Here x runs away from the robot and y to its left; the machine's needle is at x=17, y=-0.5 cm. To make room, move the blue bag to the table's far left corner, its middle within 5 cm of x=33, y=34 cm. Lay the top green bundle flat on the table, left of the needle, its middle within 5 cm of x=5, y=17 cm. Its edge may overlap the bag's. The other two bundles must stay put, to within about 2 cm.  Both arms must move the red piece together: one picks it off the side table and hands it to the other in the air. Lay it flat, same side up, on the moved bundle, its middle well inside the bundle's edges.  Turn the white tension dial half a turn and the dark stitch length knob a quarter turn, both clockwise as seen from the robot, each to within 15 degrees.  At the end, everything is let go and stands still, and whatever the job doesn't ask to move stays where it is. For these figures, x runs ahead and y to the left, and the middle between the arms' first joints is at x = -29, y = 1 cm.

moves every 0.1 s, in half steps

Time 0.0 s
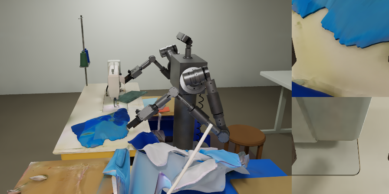C520 R452661782421560491489499599078e580676799 L477665567424564495525537590078e604672555

R504484482499500514500
R510468465495500530500
R514468461495502532500
R516472463495502530500
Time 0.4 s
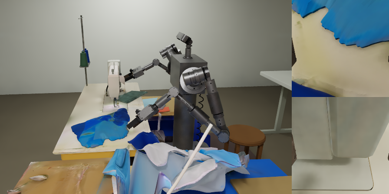C520 R453654775410542490488499599078e601666792 L477665567424564495525537590078e604672555

R516470461495502532500
R514466461495502532500
R514470463495502530495
R512468461495500532495
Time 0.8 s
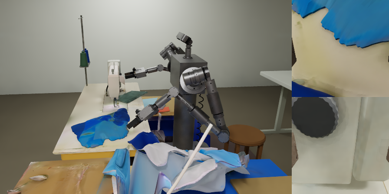C520 R456645766402517489489499599075e618649789 L477664567424564495525537590078e604672555

R512466465495502532500
R514468463495502532500
R508484481496500518500
hold
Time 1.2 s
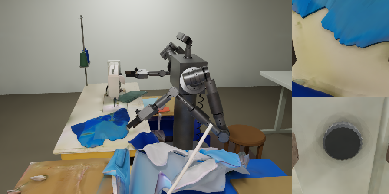C520 R458640759401499489489499599074e622644790 L477664567424564495525537590078e604672555

hold
hold
R486506503e487522489
R450518499e450570475
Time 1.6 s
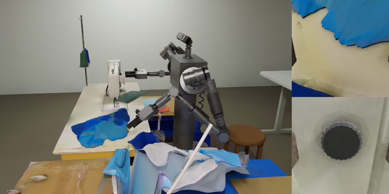C520 R455641760401500489489498599074e620647789 L477664567424564495525537590078e604672555

R424522492e421600464
R437510487e433578469
R473502493e469532487
R494500499
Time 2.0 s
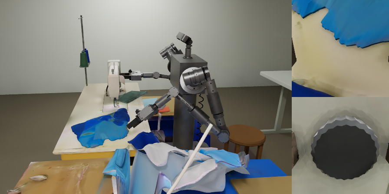C520 R445643758401499489489499599074e609660784 L477664567424564495525537590078e604672555

hold
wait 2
R500500500500500500495
R500500500500500500495
R500500500500500500490
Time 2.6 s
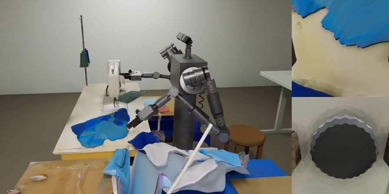C520 R445643758401499489489499599067e609660784 L477664567424564495525537590078e604672555

R500500500500500500490
R500500500500500500490
R500500500500500500490
R500500500500500500490
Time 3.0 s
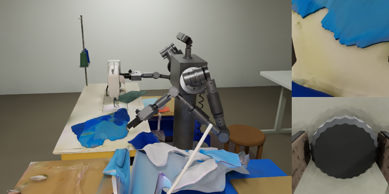C520 R445643758401499489489499599052e609660784 L477664567424564495525537590078e604672555

R500500500500500500490
R500500500500500500492
R500500500500500500495
R500500500500500500495
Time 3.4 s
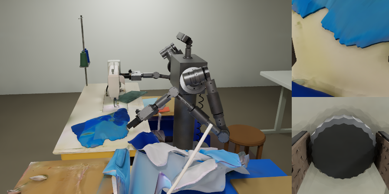C520 R445643758401499489489499599050e609660784 L477664567424564495525537590078e604672555

R500500500454500495505
R500500500410500491500
R500500500401500489500
R500500500401500489500
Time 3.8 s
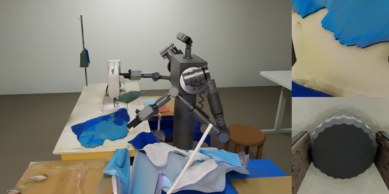C520 R445643758401499489491558581050e610659779 L477664567424564495525537590078e604672555

R500500500399500489500
R500500502399500489500
R500500502401500487500
R500500500401500487500
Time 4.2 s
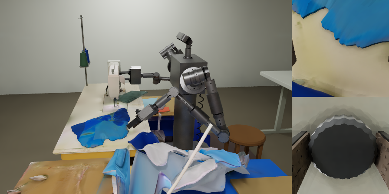C520 R445643758401500489498599516050e611658773 L477664567424564495525537590078e604672555

R500500500444502494500
R500500500490500499500e501500506
Re499502512
hold
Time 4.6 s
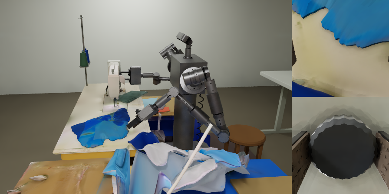C520 R445643758401500489500600500050e611657771 L477664567424564495525537590078e604672555

R500502502500500500526
R500500502500500500526
R500500500500500500510
hold
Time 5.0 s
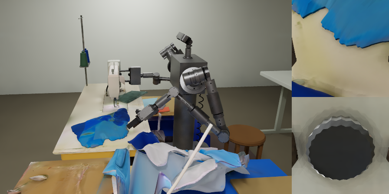C520 R445644758401500489500600501076e612656772 L477664567424564495525537590078e604672555

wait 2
R524486503
R548470505
R558454506500500500495
R560444506500500500495
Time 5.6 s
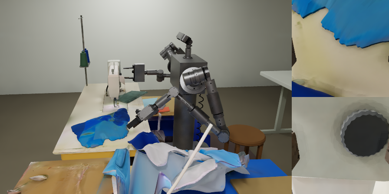C520 R455635759401500489499600501072e619648778 L477664567424564495525537590078e604672555

R536468506500500500490
R508496501500500498490
R500500500500500498494e501498492
hold
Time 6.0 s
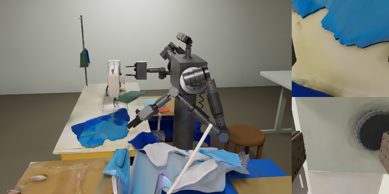C520 R458633759401500489500600500061e623643780 L477664567424564495525537590078e604672555

hold
hold
R500504500e499500506
R500510500506496499500e499500512
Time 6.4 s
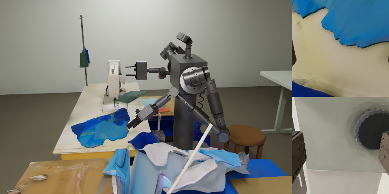C520 R458633759401500489500600501061e623643782 L477664567424564495525537590078e604672555

R502518502513492495500e500500518
R503526506515490492500e499500524
R505534509521486490500e499500532
R507540513525482489500e496500538
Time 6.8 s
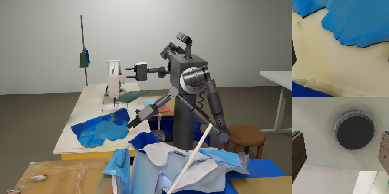C520 R458640761402509480506599515061e623643788 L477664567424564495525537590078e604672555

R510546517530480485500e495500544
R516548522534480483500e493498552
R521548528536478484500e492494555
R526548535538474482500e489494561
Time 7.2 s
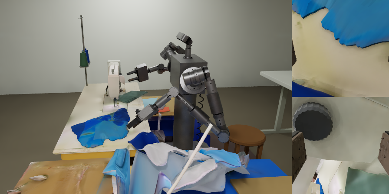C520 R462650766409527468512590542061e621642798 L477664567424564495525537590078e604672555

R532544542540474480500e485494565
R537540546543474478500e485490567
R543536551543474478500e481488568
R546530557543474478500e481482568
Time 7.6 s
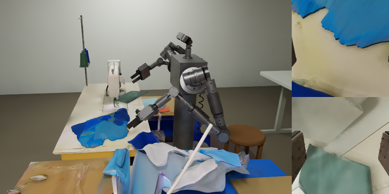C520 R471658775423551463513570570061e618639812 L477664567424564495525537590078e604672555

R550524564543474476500e477480570
R553516566543476478500e477478566
R555508568543476478500e479474562
R557502568541478478500e473474562
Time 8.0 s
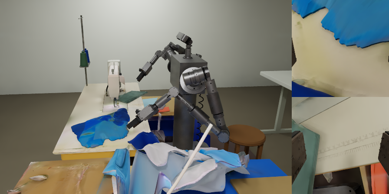C520 R483661789440574468506543590061e613635827 L477664567424564495525537590078e604672555

R555494570540480480500e476472556
R553488568538484480500e474472554
R549484566536486482500e473472549
R546482559532486483500e477474542
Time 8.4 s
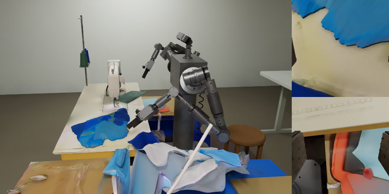C520 R495658801455588483496517598061e607629837 L477664567424564495525537590078e604672555

R540482555528490485500e480476536
R535482548523492488500e483480528
R528484539519494490500e486484521
R519488530515498494500e488486519
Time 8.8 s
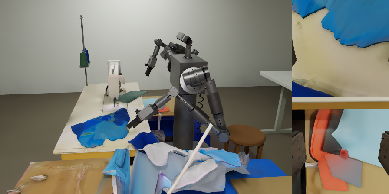C520 R502654810464593493488503599061e604625843 L477664567424564495525537590078e604672555

R508492519510502497500e493492509
R503498510e495496506
R499500508
R499500508
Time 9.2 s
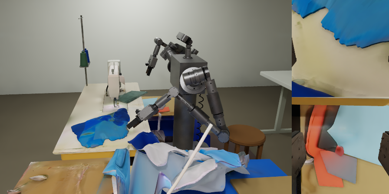C520 R503654811465594496488500599061e603624845 L477664567424564495525537590078e604672555

R499500508
R499500508
R500500504
hold
hold
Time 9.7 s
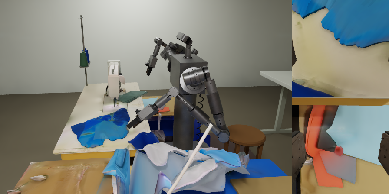C520 R503654811465594497489499599061e603624844 L477664567424564495525537590078e604672555

L498500500e499498494
L496496502496506500500e494494477
L494492503492514499500e489486455
L489488505490520499500e485476432
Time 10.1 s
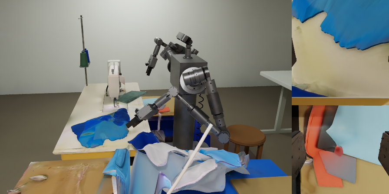C520 R503654811465594497489499599061e603624844 L476663568424565498531540586078e602670548

L487484507486524499500e477466413
L487480507482528498500e470452400
L489476505480532498500e467438392
L491472505478534496500e461424389
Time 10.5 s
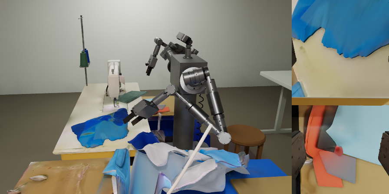C520 R503654811465594497489499599061e603624844 L474659570426566506550549571078e596659527

L495470506476532495500e453410388
L499468508475534493500e453394392
L505466507475534491500e450382404
L508464505475532491500e455372417
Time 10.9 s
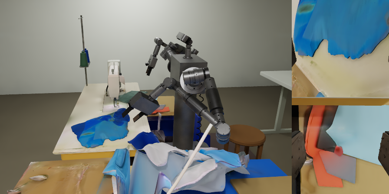C520 R503654811465594497489499599061e603624844 L475652572432572513568556546078e586636506

L512464503473528491500e457366431
L516464504475526491500e460366445
L517466506477524492500e468370460
L519468506477520492500e469374475
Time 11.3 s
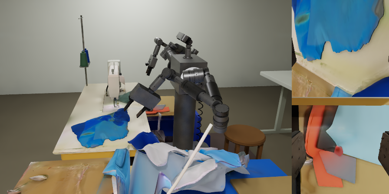C520 R503654811465594497489499599061e603624844 L479646573440579511579557522078e578609495

L520472504479518492500e473384485
L520476504483514492500e483400494
L518480502487510493500e486420499
L512486501488508495500e492442501
